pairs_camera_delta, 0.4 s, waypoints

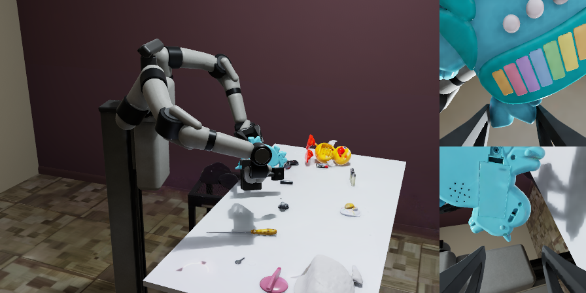R 94 89 1742, -14 -7 99, 3 100 7, 54. L 124 -23 1809, 17 17 -97, 95 -30 12, 43. Base. Camera 807, 0 -94 -34

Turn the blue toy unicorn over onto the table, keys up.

R: position x=-5 y=+24 z=-42 rotation rx=-8.0 ry=-2.4 rz=-6.1 grip=-16 | L: position x=+9 y=+4 z=+7 rotation rx=+2.5 ry=-10.8 rz=-0.3 grip=-43 | base forward=+0 left=+0 turn_left=+0.0
